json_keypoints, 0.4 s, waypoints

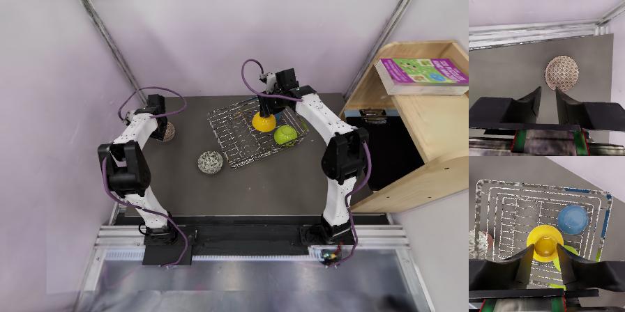R 497 -94 181, 56 42 -71, 53 -84 -9, 52. L 427 400 123, 31 58 -75, 95 -18 26, 31. Camera -111 19 854, 49 3 -87, 0 -100 -4
{"right": {"points": [429.7, -145.1, 267.0, 477.6, -64.0, 184.5, 515.5, -124.5, 178.2]}, "left": {"points": [389.5, 330.7, 213.6, 451.2, 395.6, 129.9, 402.9, 404.7, 116.7]}}

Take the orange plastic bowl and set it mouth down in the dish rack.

{"right": {"points": [425.2, -145.8, 268.4, 482.3, -77.3, 183.6, 510.9, -123.1, 183.1]}, "left": {"points": [392.8, 342.7, 204.9, 449.4, 414.7, 123.3, 400.6, 421.6, 111.3]}}
